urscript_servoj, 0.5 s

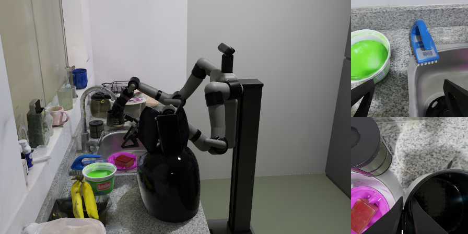R joints -26 4 10 -93 -4 83 -16, 663 -272 99, 56 1 -83, -4 -100 -4, 9. L joints 1 26 22 -137 35 76 -1, 565 298 171, 83 -6 -55, -7 -100 0, 85. Torso joints 652. Base. Camera 481 1762 821, -9 -93 -34, -99 10 0
servoj([-0.4476, 0.0750, 0.1782, -1.6225, -0.0762, 1.4510, -0.2849]) # right
rq_move(228) # right
servoj([0.0216, 0.4478, 0.3898, -2.3989, 0.6106, 1.3309, -0.0226]) # left
rq_move(15) # left
set_torso([0.652])
set_base([0.000, 0.000, 0.0000])

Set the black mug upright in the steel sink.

servoj([-0.3835, 0.2718, 0.0251, -1.8330, 0.0342, 1.5007, -0.4478]) # right
rq_move(255) # right
rq_move(14) # left
